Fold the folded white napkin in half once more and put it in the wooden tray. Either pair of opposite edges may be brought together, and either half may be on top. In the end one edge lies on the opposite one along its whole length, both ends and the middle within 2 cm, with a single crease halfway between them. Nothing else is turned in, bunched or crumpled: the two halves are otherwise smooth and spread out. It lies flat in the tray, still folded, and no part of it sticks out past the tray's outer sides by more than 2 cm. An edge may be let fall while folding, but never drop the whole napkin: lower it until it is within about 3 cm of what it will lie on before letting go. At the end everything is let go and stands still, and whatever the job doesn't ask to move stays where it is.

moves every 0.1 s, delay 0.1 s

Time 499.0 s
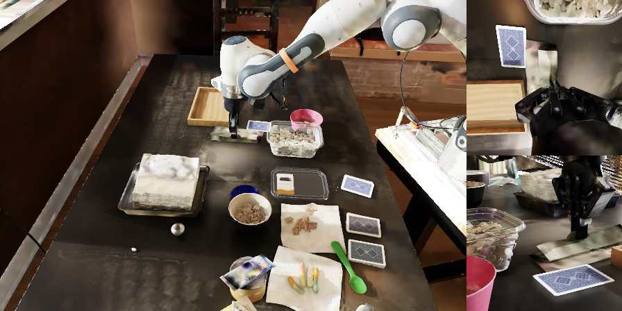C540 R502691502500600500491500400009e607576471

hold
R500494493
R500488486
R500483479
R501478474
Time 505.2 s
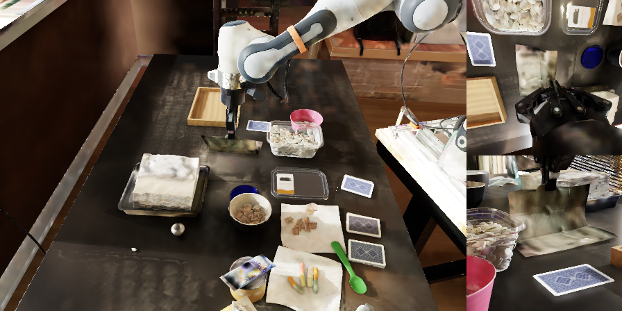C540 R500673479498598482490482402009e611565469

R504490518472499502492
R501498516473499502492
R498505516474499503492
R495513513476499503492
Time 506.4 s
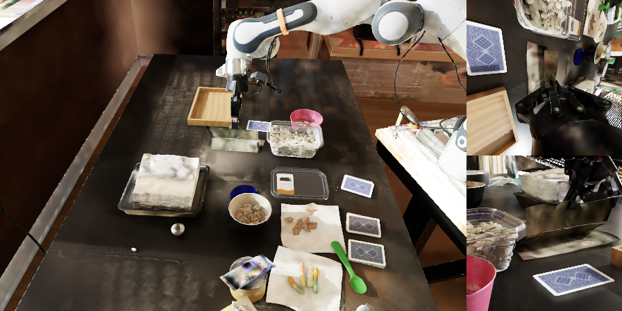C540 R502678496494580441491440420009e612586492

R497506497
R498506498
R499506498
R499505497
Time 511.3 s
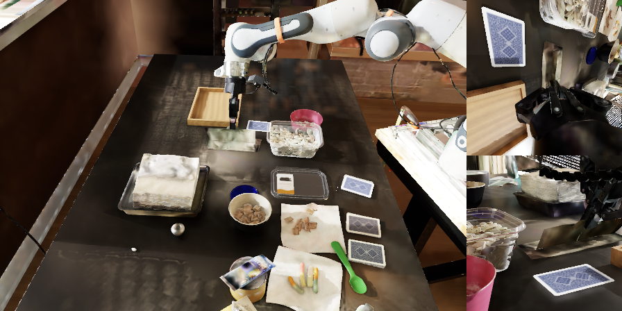C540 R501685505494584446493446416009e610596492

R505505498
R503504498
R500502499
hold
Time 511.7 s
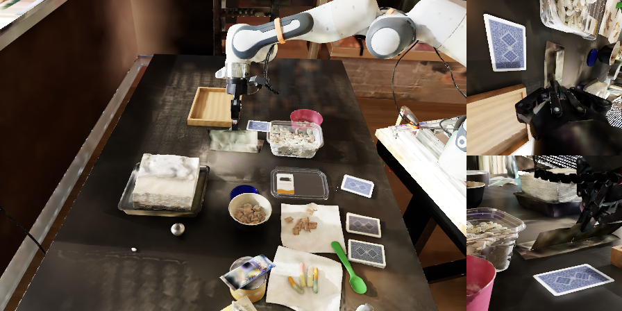C540 R503686505496584446492446416009e610594492

R497498499
R497498498
R498499499
R498499500
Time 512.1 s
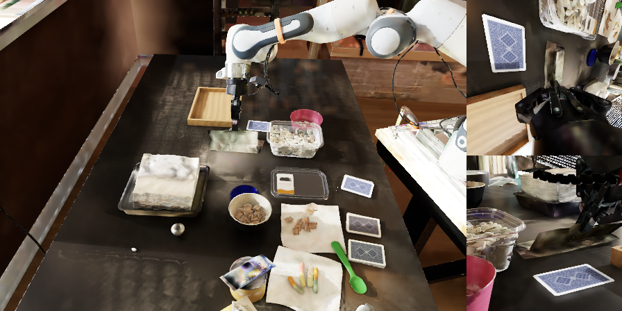C540 R503686504495584446492446416009e610594492

hold
hold
hold
hold
hold
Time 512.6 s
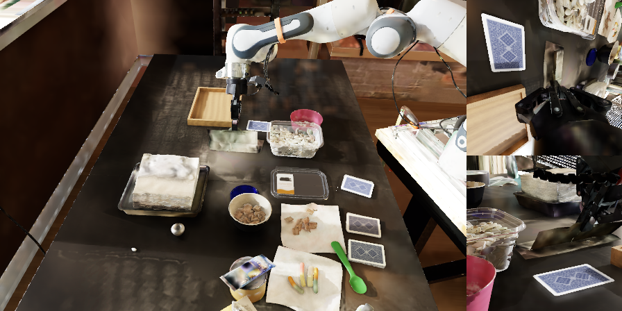C540 R502686504495584446492445417009e610594492

hold
hold
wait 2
R500503501505500499492
R500505503511500499492
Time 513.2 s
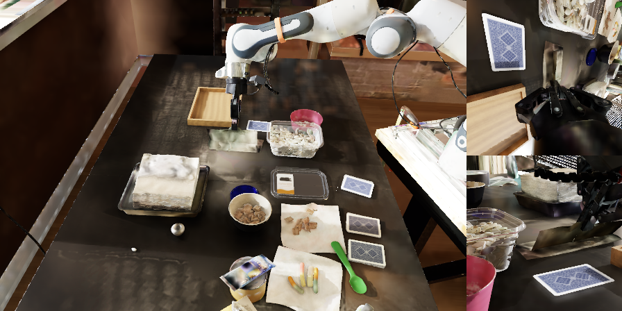C540 R502685505495584446492446416009e610594492

R500506504516500499492
R502505503519500498492
R507503503520500497492
R510502504521500496492
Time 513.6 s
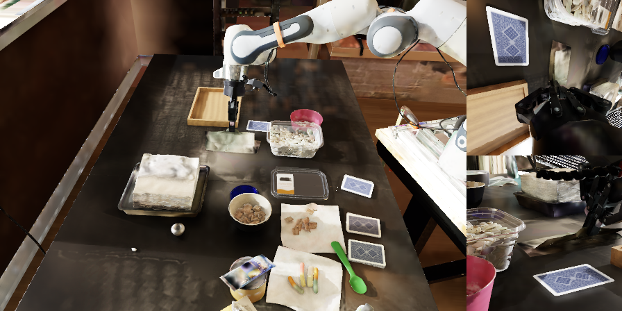C540 R500688506495590457492457410009e609592489

R512501506521500496492
R514502508521500496492
R514502508521501497492
R514503508520501497492
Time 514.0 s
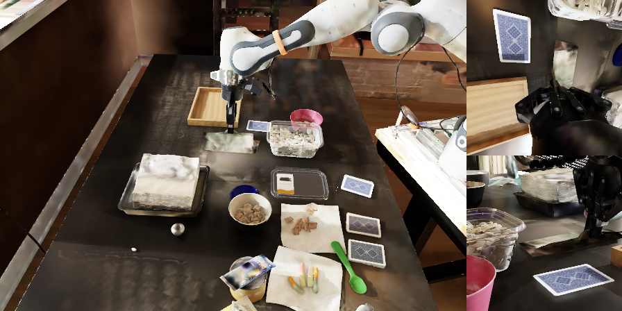C540 R499689506497597475491475403009e608585483

R515503508520501497492
R515502508520501497492
R514500507515501498492
R513497506509501498492
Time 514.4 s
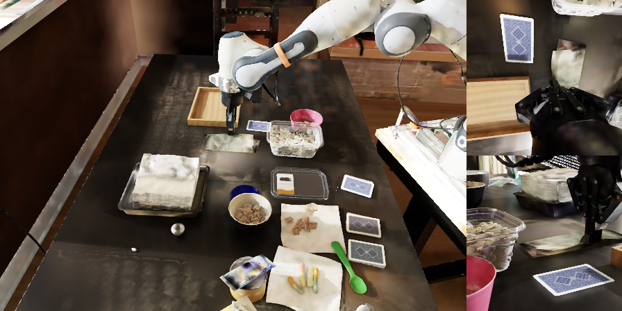C540 R499692507499600494491494401009e606582476

R513495507505501499492
R513494509503501499492
R512495509
R512495507
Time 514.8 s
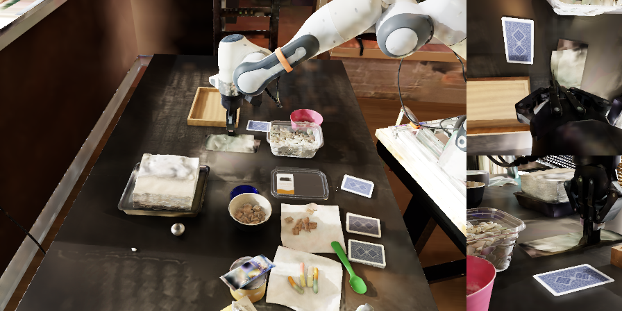C540 R500692507500600499491499400009e606580474

R511497504
R511501500
R509504498
R506506497
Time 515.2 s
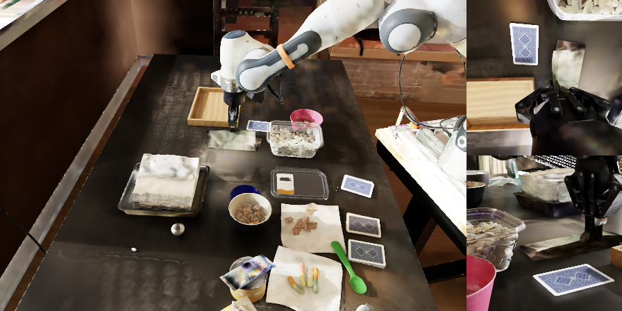C540 R501690509500600500490500401009e607578473

R502505498
R499503500
R498501501
R497500501
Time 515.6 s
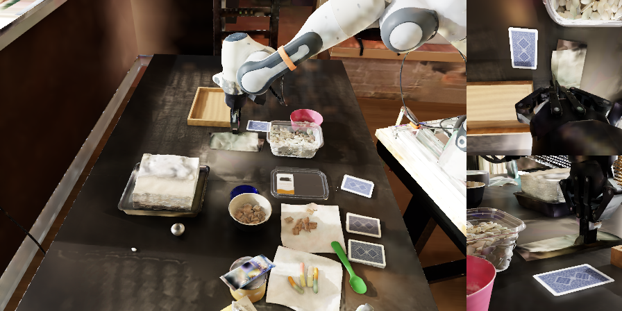C540 R503691508501600501490501400009e607577473

R497500501
R497500500
R497500500
R497500500
R497500500
R497500500
R497500500
R498501500
R499502500
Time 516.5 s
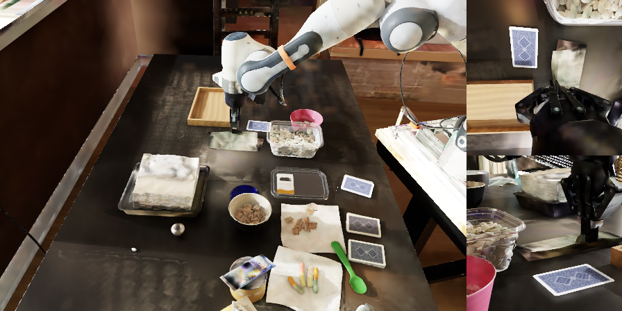C540 R503690508500600501490501400009e607577473

R500502500
R500503500
R500502500
hold
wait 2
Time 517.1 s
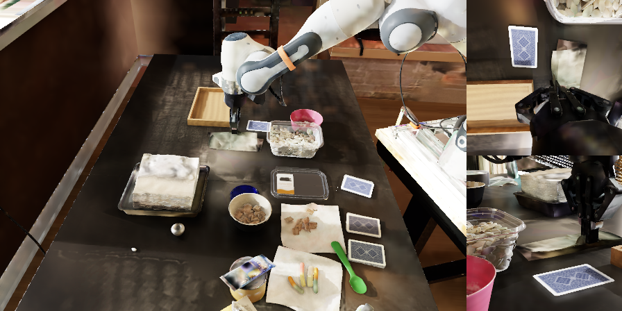C540 R502691508500600500490501401009e607577473

hold
hold
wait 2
R500500499500499500529
R500500499500499500529
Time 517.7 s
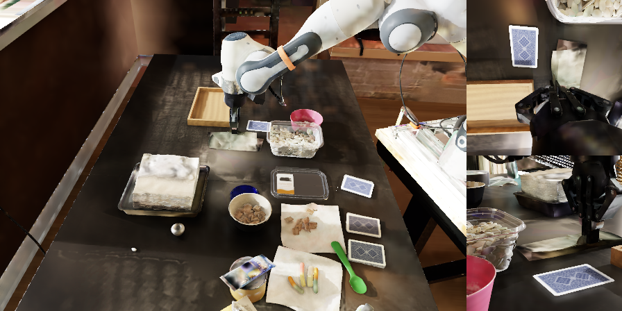C540 R502691508500600500490500401009e607577473

R500500499500500500528
R500500499500500500517
R500500499500500500508
hold
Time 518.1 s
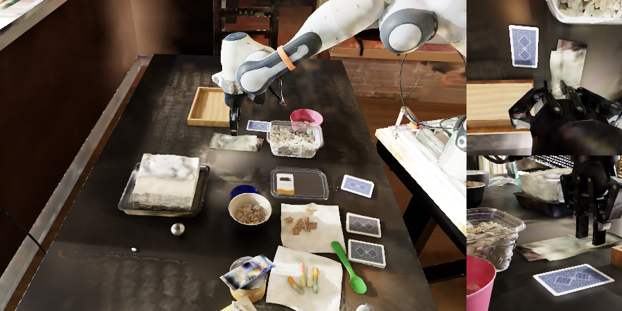C540 R502691508500600500490500400038e607577473

hold
hold
hold
hold
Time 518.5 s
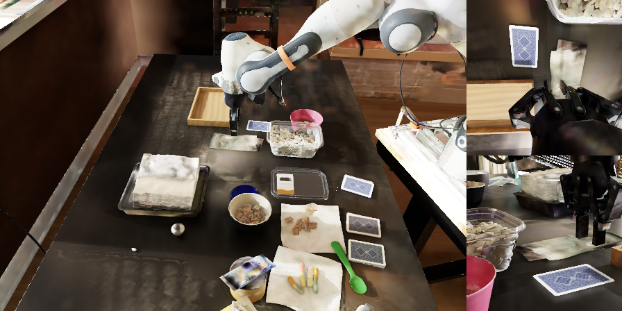C540 R502691508500600500491500400038e607577473

hold
hold
R500503500
R500507499
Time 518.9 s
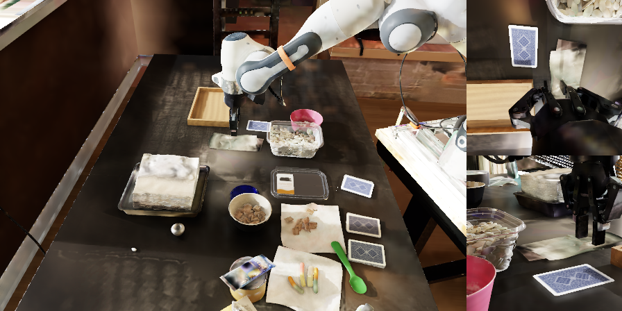C540 R502691508500600500491500400038e607577473

R500507499
R500508499
R499509500
R498508500
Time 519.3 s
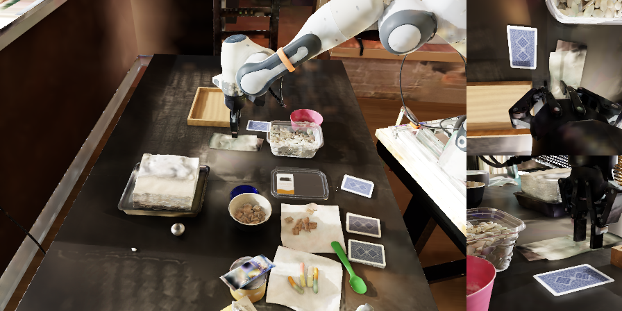C540 R503693508501600500491500400038e607578473

R497508500
R496509500
R495508501
R495507501501500502463
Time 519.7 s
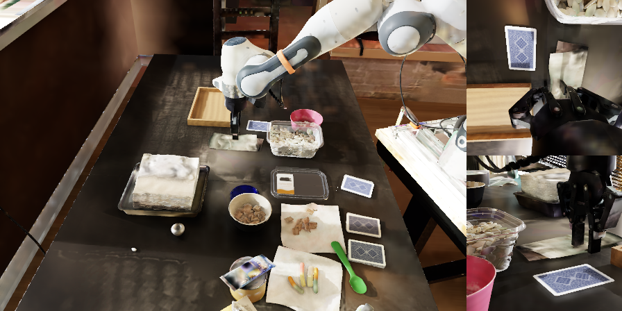C540 R504694507502600500491500400038e606579473

R496507501501500502463
R496507501501500502466
R498508502501501501476
R499509502501501501486
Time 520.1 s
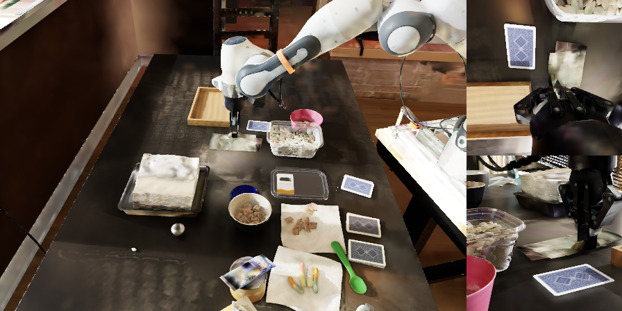C540 R503694507501600500491500400014e606579473

R499509502501501501486
R499509502501501501486
R499509502
R499509502
R499509502
R499509502
R499509502
R499509502
R499509502
R499509502
R499509502
R499509502
R499509502
R499509502
R498501502
R496492503
R495480504
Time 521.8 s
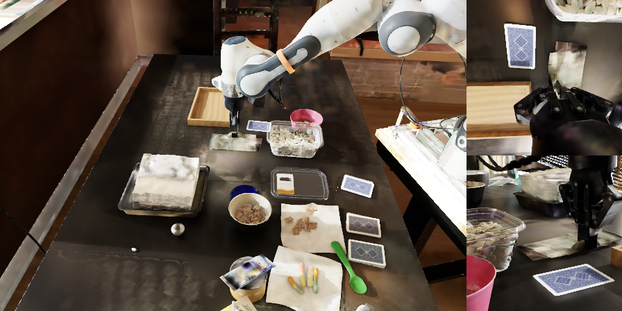C540 R502693507501600500491500400014e606579473

R495470504
R497463506500501499489
R498458507500501499492
R498454510500501499492
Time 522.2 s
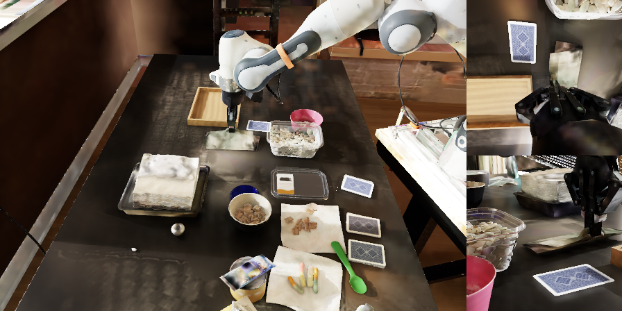C540 R500687508499600500491500400009e607578473

R499453512501501499492
R500455514
R500457516
R502469513
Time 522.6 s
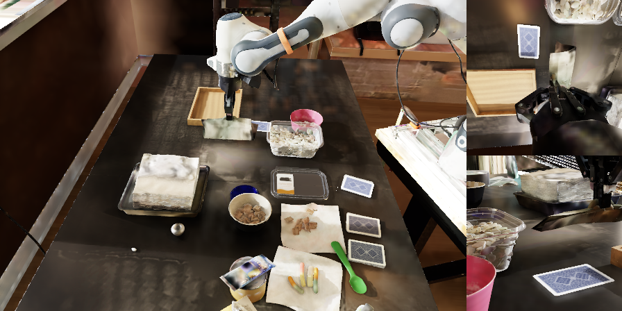C540 R498676510499600499490499400009e608575474

R503480510
R505489507
R505494505
R505494504
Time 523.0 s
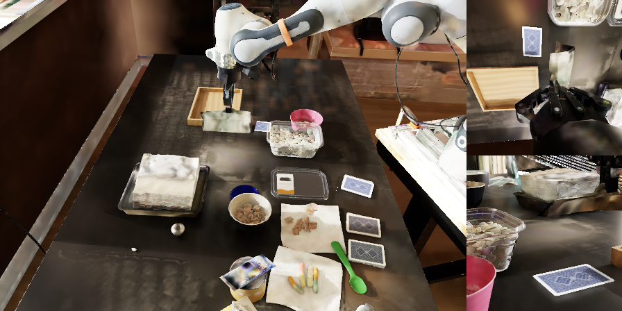C540 R497671512499600499490499401009e608574475

R505494504
R504494504
R503495503
R502495502
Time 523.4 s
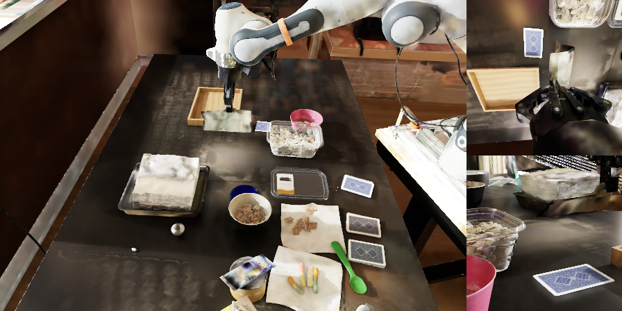C540 R498670513500600499490499401009e608574475

R502497500
hold
hold
R501502499
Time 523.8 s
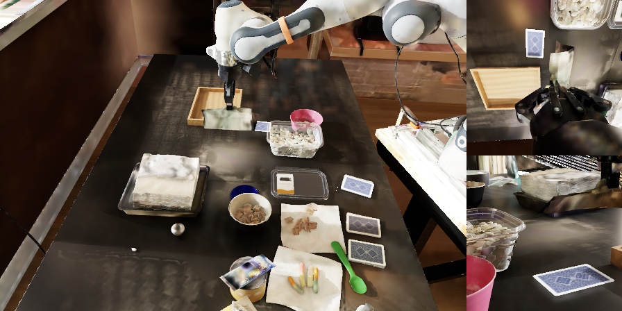C540 R498669513500600500490500400009e609573475

R501502499
R501502500
R501502500
R501502500
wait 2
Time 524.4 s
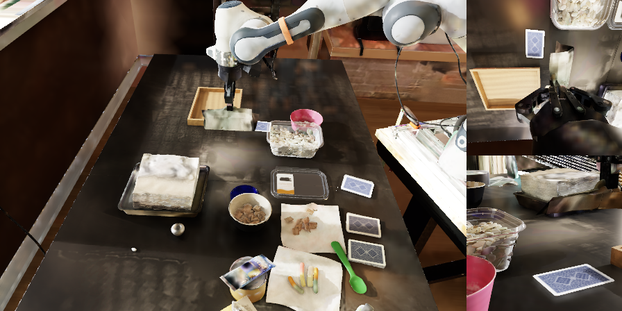C540 R498669513501600500491500400009e609573474

hold
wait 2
R497496508499506502492
R494493516497513503492
R491491523496520505492
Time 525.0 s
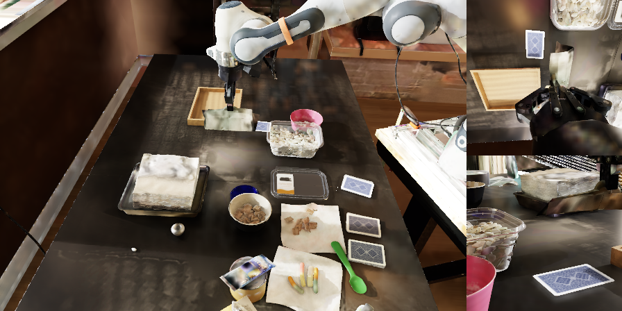C540 R499669514501600501488501401009e609573475

R487489526494524507492
R485490526493526508492
R484492524493526509492
R482494522493527509492
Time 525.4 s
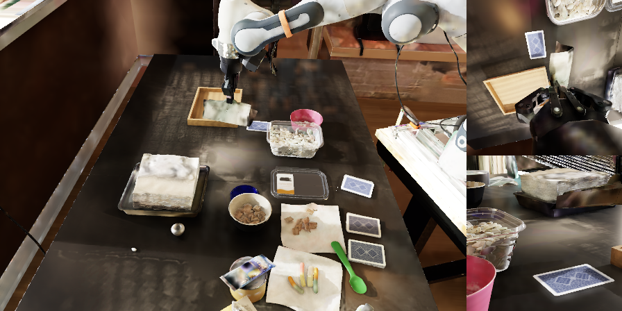C540 R498666521496600498467497406009e610573477

R482496520493527509492
R481497520493527509492
R481498520493527509492
R481499521493527509492
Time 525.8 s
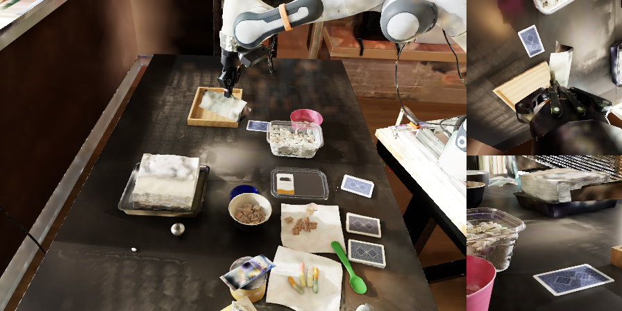C540 R496664528489599495444490417009e610573480

R482500521493527509492
R482501522493527509492
R482502522493527509492
R483502522493527508492
